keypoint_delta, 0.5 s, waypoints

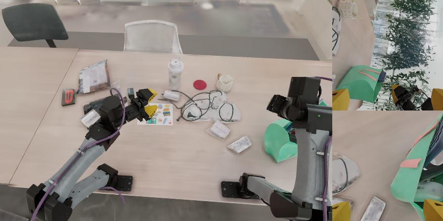R 443 565 362, 41 72 56, 84 -6 -54, 60. L -50 585 410, 80 12 60, 3 -99 16, 69. Camera 912, 0 85 53, 100 0 0

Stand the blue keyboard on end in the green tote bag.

R496478498491478522501487520 L500500500500495501500504499
